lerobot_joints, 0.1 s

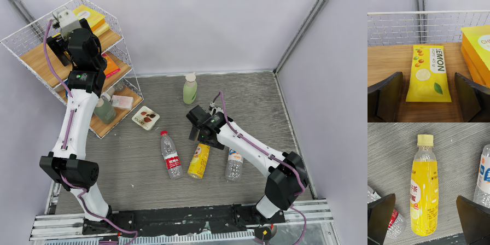R joints 37 101 82 -60 19 57, 294 -111 124, 35 -14 -93, -36 -93 1, 88. L joints -8 114 124 -9 -50 0, 556 360 440, 74 68 1, 68 -74 0, 80. Camera -1 3 922, 44 -2 -90, -5 -100 0
{"right_j1.pos": 37.3, "right_j2.pos": 101.2, "right_j3.pos": 81.9, "right_j4.pos": -59.5, "right_j5.pos": 19.1, "right_j6.pos": 57.0, "right_grip.pos": 100, "left_j1.pos": -8.3, "left_j2.pos": 114.4, "left_j3.pos": 124.0, "left_j4.pos": -9.0, "left_j5.pos": -50.5, "left_j6.pos": 0.3, "left_grip.pos": 92}

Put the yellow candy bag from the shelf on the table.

{"right_j1.pos": 37.6, "right_j2.pos": 101.5, "right_j3.pos": 83.6, "right_j4.pos": -62.5, "right_j5.pos": 18.9, "right_j6.pos": 58.4, "right_grip.pos": 100, "left_j1.pos": -8.1, "left_j2.pos": 115.0, "left_j3.pos": 123.5, "left_j4.pos": -9.4, "left_j5.pos": -50.3, "left_j6.pos": -0.2, "left_grip.pos": 91}
